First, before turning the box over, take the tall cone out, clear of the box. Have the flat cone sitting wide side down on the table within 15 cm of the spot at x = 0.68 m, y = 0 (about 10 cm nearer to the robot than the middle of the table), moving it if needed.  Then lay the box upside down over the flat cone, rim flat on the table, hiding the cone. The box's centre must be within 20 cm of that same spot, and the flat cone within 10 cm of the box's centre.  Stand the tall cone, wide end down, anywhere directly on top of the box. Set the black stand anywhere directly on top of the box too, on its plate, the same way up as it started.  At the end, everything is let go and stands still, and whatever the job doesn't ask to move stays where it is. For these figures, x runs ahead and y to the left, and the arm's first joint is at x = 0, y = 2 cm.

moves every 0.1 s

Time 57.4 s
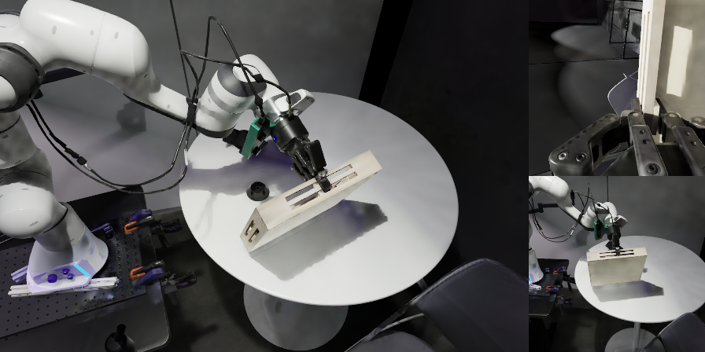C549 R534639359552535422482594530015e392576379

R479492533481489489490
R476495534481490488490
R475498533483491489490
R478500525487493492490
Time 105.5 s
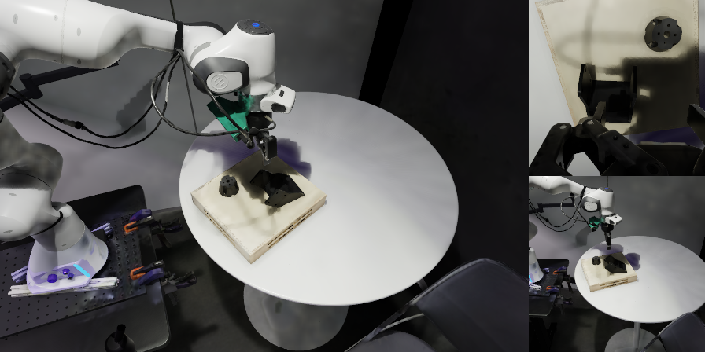C549 R497663407500600500448500585084e383572375

done
